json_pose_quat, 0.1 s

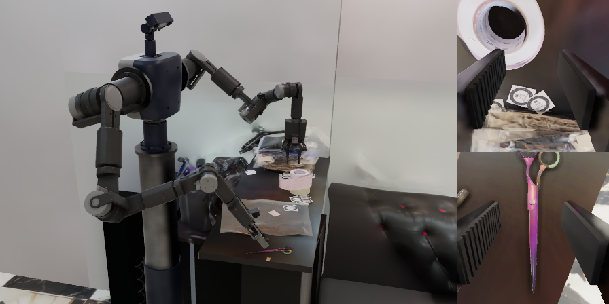R 574 -307 47, 49 29 -82, 51 -86 0, 48. L 556 232 150, -4 12 -99, -97 -26 1, 43. Camera 944 -1676 892, -32 88 -34, 94 34 0
{"right": {"position": [0.574, -0.307, 0.047], "rotation": [0.079, -0.921, -0.250, -0.287], "gripper": 0.048}, "left": {"position": [0.556, 0.232, 0.150], "rotation": [0.034, -0.791, 0.608, 0.052], "gripper": 0.043}}

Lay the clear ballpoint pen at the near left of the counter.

{"right": {"rotation": [0.079, -0.921, -0.249, -0.288], "gripper": 0.051}, "left": {"position": [0.548, 0.291, 0.191], "rotation": [0.009, -0.795, 0.606, 0.021], "gripper": 0.044}}
